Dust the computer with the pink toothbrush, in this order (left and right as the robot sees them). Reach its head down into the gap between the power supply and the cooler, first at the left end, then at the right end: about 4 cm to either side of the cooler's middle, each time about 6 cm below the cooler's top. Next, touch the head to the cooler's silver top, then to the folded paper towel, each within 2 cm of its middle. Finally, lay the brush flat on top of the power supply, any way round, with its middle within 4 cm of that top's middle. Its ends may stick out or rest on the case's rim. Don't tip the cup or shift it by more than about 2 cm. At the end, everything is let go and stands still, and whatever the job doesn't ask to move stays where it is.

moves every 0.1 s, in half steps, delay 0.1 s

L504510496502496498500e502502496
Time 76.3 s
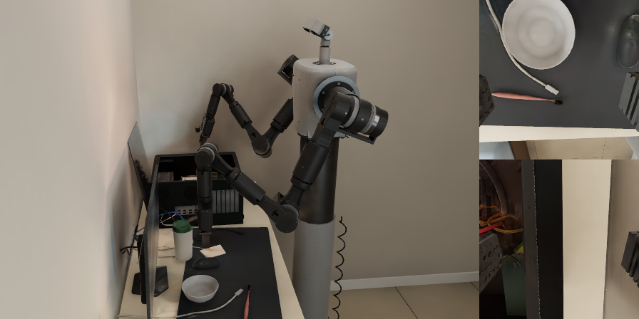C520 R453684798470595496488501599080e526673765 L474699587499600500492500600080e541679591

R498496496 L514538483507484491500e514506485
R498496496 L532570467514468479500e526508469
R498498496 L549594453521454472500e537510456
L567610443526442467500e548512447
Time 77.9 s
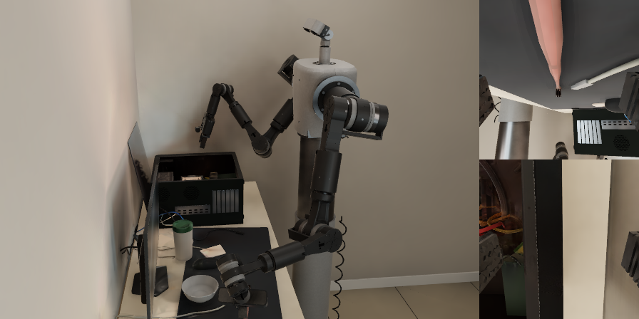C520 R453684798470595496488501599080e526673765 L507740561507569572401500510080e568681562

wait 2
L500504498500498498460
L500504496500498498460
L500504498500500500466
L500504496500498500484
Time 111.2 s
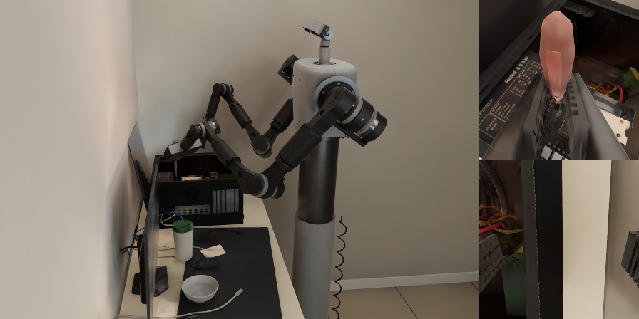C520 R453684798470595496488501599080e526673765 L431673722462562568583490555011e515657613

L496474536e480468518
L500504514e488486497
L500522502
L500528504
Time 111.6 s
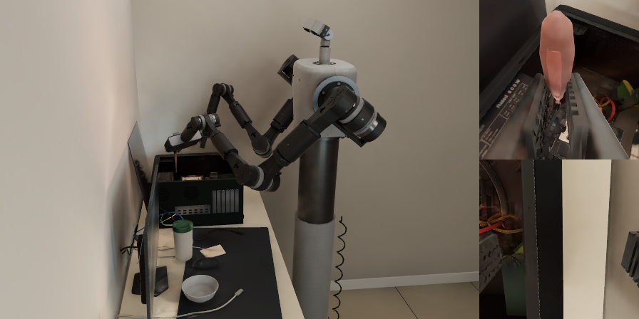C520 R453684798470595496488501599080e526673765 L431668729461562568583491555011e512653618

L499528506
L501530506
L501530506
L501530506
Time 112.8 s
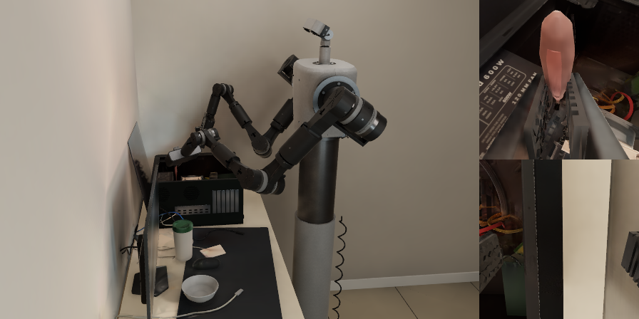C520 R453684798470595496488501599080e526673765 L430685731461562568583491555011e516657620

L502508502
hold
L500482496
L501460492
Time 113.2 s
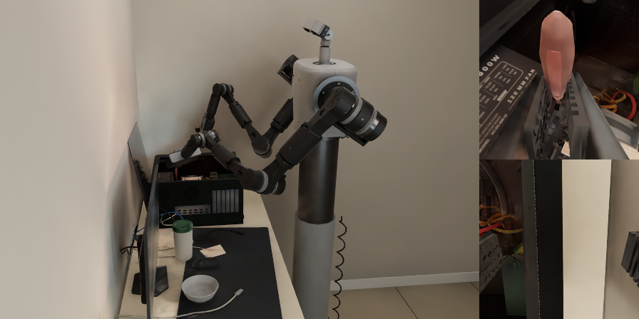C520 R453684798470595496488501599080e526673765 L430687732462562568583491555011e516657620

L502436486
L500418484
L498412484
L500410482
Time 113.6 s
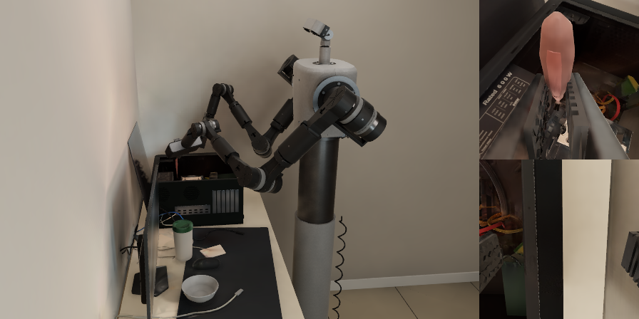C520 R453684798470595496488501599080e526673765 L431673730462562568583491555011e513654618

L499448490
L496484498
hold
hold
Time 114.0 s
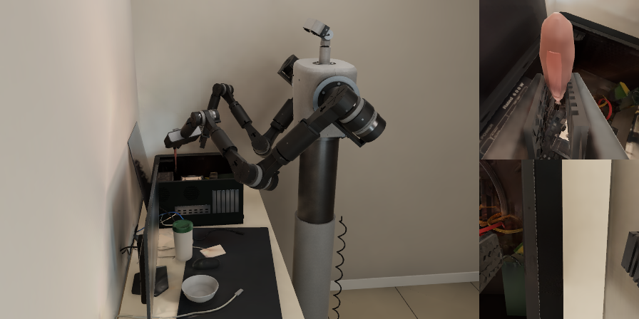C520 R453684798470595496488501599080e526673765 L431663728461562568583491555011e511651616

hold
L521506496e507512495
L566514489e527542477
L600520483e542562466
L586518483e537552472
L541512492e518524486
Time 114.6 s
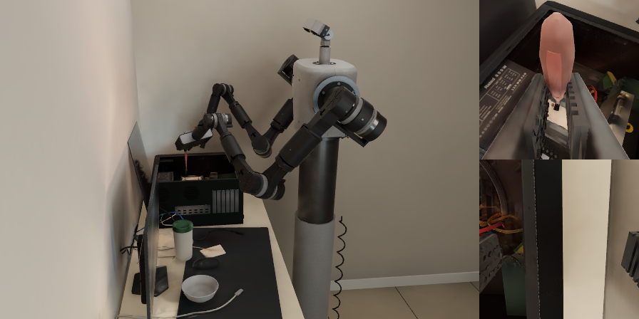C520 R453684798470595496488501599080e526673765 L445665726462562568583491555011e515658612

L508506497
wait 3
L500502500
L500504500
L500506500
L500506500e512514515
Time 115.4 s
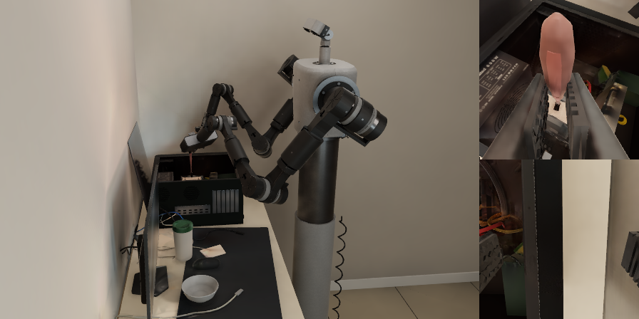C520 R453684798470595496488501599080e526673765 L448667725462562569583491555011e518661611

L500504500e514514518
L502504502
L502504502
hold
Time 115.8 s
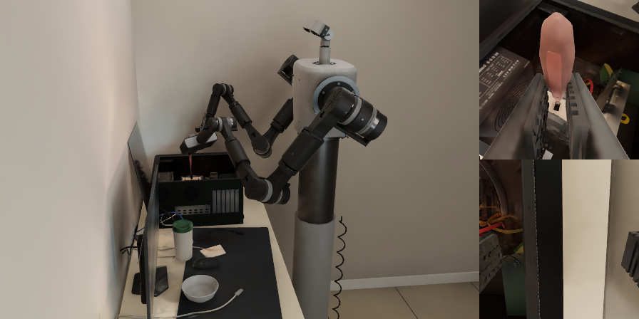C520 R453684798470595496488501599080e526673765 L448668724462562568583491555011e519663612

L500504500
L500506500
L500506500e509508509
L500506500e509508511
L500500500
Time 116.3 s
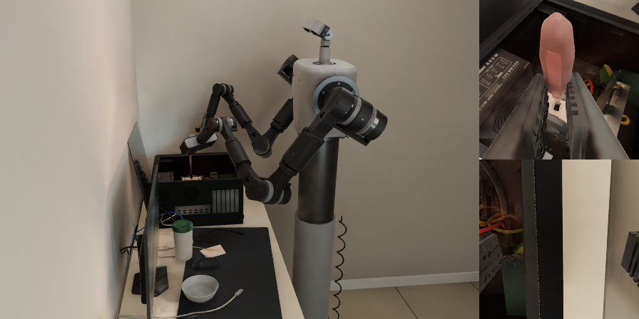C520 R453684798470595496488501599080e526673765 L448668725461562569583491555011e520664613

L500500500
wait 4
L505472474497486494490
L512442449493472489490
L514428445493468489490
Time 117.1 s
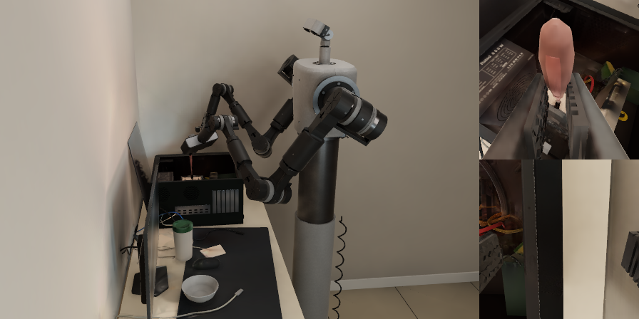C520 R453684798470595496488501599080e526673765 L448666720459566563578489562011e520664614

L512424447493470487490
L514422449493470487490
L512424445493468489490e459446508
L507450475498484496490e472464497
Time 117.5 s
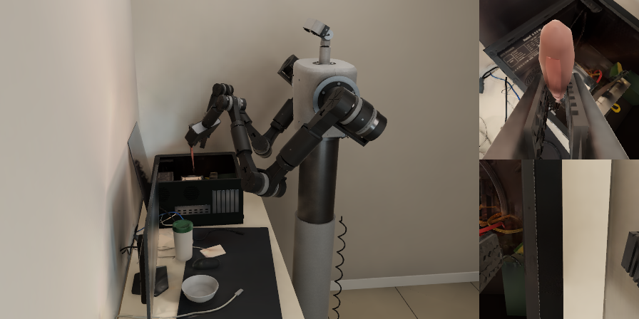C520 R453684798470595496488501599080e526673765 L451652707452574548558486580011e516658617

L496480496
hold
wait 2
L492530477498490496490e511516495
L481608415496462481490e544560483
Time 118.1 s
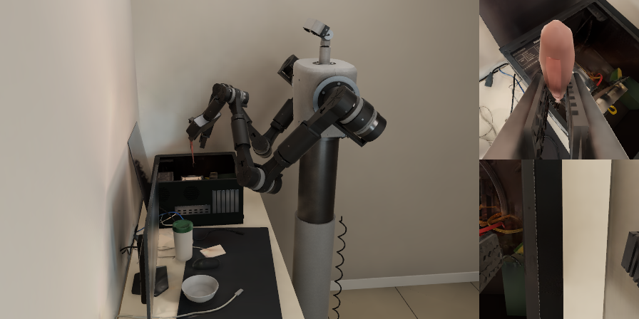C520 R453684798470595496488501599080e526673765 L451647705450574545554486583011e515656617

L491700344490432465490e588604469
L528760298482416458490e623624463
L533664379489450475490e583576477
L559652382486454476490e587566479
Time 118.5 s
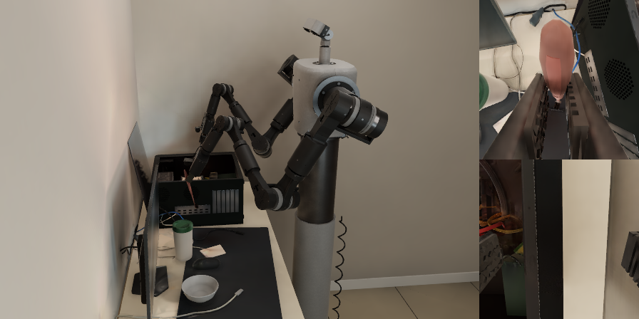C520 R453684798470595496488501599080e526673765 L451685674454587514507487599011e531674612

L581670344479438476490e607572476
L581638382482456478490e589556480
L541560454493484489490e539522492
L509512493
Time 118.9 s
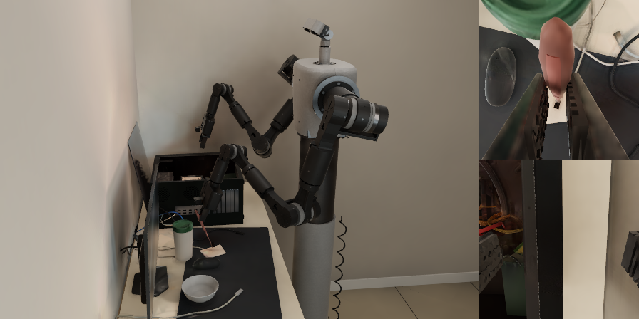C520 R453684798470595496488501599080e526673765 L465713649466594490473500596011e547685607

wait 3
L500502500
L500504500
L500506500
L500506500
L500504500
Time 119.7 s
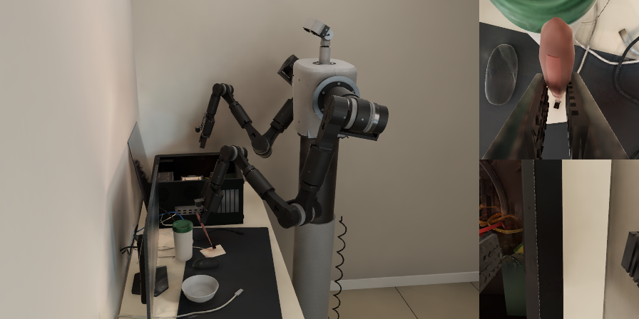C520 R453684798470595496488501599080e526673765 L465714649467594490473501596011e548685607

L500506500
L500506500e495498487
L500504500e495498487
L500504496
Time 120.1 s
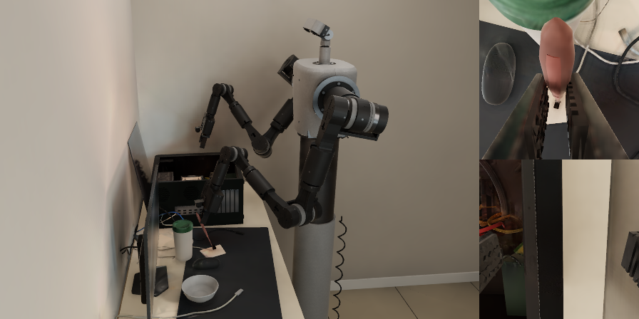C520 R453684798470595496488501599080e526673765 L465715649466594490472500596011e548685607

L500506498
L500506500
L500506500
L500500500
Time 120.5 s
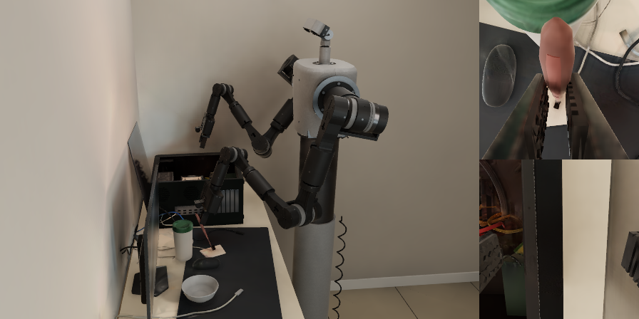C520 R453684798470595496488501599080e526673765 L464715649466593490472500596011e548685606

L500500500
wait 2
L492494503504496500490e494496501
L470472513518482500490e475486509
L445442528532466500490e451470521
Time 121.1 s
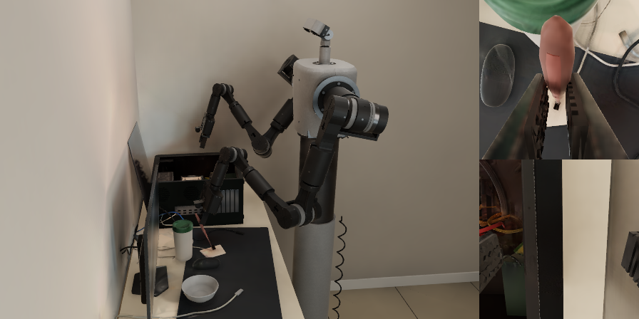C520 R453684798470595496488501599080e526673765 L463715649467594491469498595011e546684607

L423410542544458499490e432454529
L416384555555452496490e422444534
L417366563559452494490e421436538
L426356566559458492490e427434538
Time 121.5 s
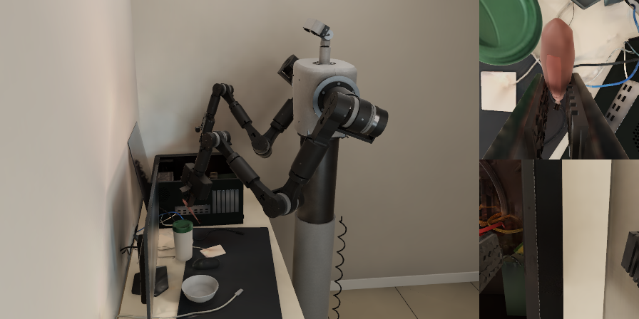C520 R453684798470595496488501599080e526673765 L449696659470594515439469573011e533675612

L443362562551466490490e438436535
L460384552541474490490e453446529
L476422532525486495490e472466517
L491468511508496499490e489486507
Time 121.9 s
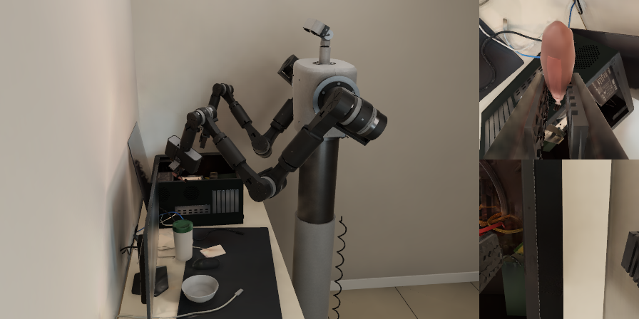C520 R453684798470595496488501599080e526673765 L439671671470587539422454542011e522664618

L496494502
hold
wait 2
L497502508502498498490e498498500
L491508529509494495490e494494499
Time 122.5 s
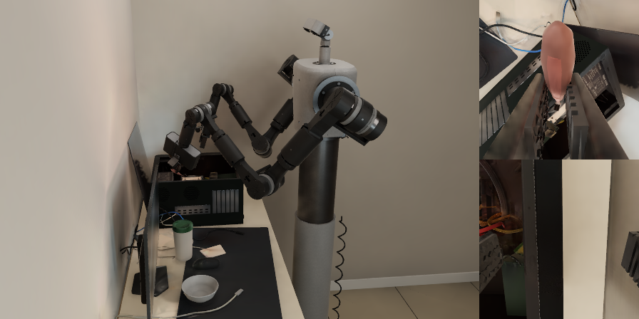C520 R453684798470595496488501599080e526673765 L438669672470586541421453540011e521662619

L480514552515488490490e488488497
L474522570520482484490e482482496
L473530580522478478490e479476494
L471538583525474473490e477472493
